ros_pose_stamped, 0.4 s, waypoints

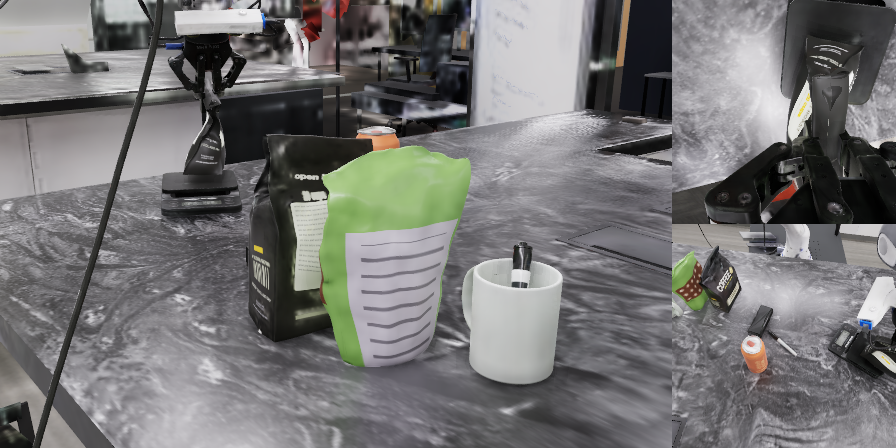R 635 233 155, 10 15 -98, -87 49 -1, 17. Camera -184 -829 354, 70 65 -30, 68 -73 0
pose: {position: {x: 0.6346, y: 0.2327, z: 0.1548}, orientation: {x: -0.502, y: 0.860, z: 0.040, w: 0.079}}
gripper: {position: 0.0175}

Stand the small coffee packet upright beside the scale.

pose: {position: {x: 0.5060, y: 0.1108, z: 0.1896}, orientation: {x: -0.496, y: 0.864, z: 0.042, w: 0.078}}
gripper: {position: 0.0000}
